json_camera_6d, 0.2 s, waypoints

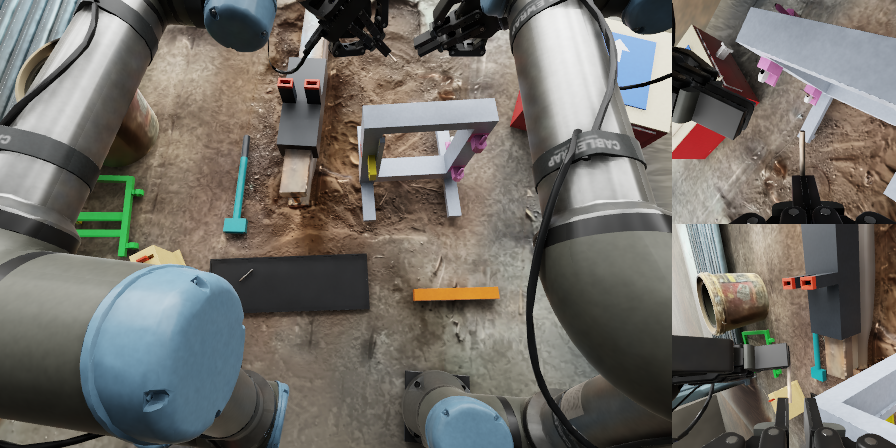R 146 -300 583, -81 22 54, 58 39 72, 13. L 83 -312 618, 67 23 71, -66 63 41, 2. Camera 831, -4 -27 -96
{"right": {"position": [0.146, -0.300, 0.583], "rotation": [0.048, -0.895, 0.444, 0.583, 0.386, 0.715], "gripper": 0.013}, "left": {"position": [0.083, -0.312, 0.618], "rotation": [0.354, 0.739, -0.573, -0.657, 0.633, 0.410], "gripper": 0.002}}

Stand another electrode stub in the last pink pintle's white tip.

{"right": {"position": [0.141, -0.298, 0.576], "rotation": [0.044, -0.907, 0.419, 0.568, 0.368, 0.737], "gripper": 0.013}, "left": {"position": [0.090, -0.314, 0.615], "rotation": [0.337, 0.750, -0.570, -0.659, 0.620, 0.426], "gripper": 0.000}}
